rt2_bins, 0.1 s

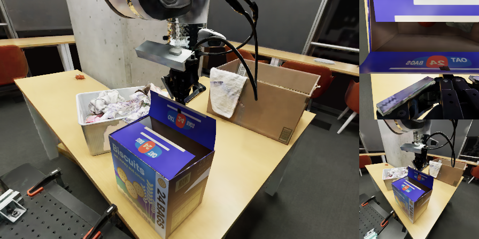R 577 -195 302, 2 0 -100, 14 99 0, 1. Camera 170 -432 549, 74 44 -52, 54 -84 6

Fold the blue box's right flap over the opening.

0 120 129 122 128 128 128 254
